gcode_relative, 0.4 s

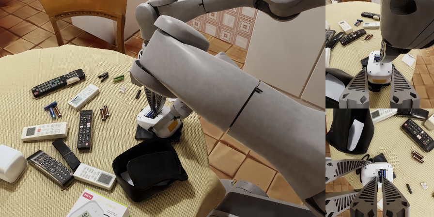R 575 -14 73, -10 9 -99, 99 9 -9, 15. L 527 -7 63, 50 5 -87, 10 -100 0, 92. Camera 90 507 865, 44 -50 -75, -75 -66 0

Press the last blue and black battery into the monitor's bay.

T1 G91 G1 X3.6 Y-7.5 Z6.6 A9.5 B1.1 C-0.7 S15.8
T2 G91 G1 X-0.3 Y-0.4 Z-0.2 A0.0 B0.0 C0.0 S52.6
